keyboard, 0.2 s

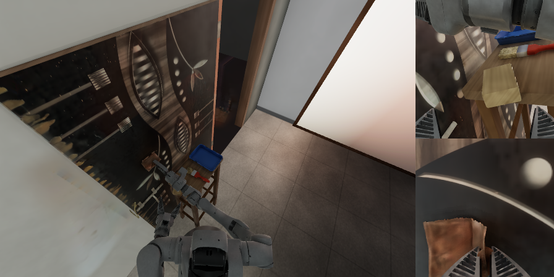R -327 927 542, -77 -35 54, -28 94 20, 11. L -233 1114 355, 4 36 93, 95 28 -15, 119. Camera 906, 1 78 62, 100 -1 0

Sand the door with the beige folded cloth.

R> x7
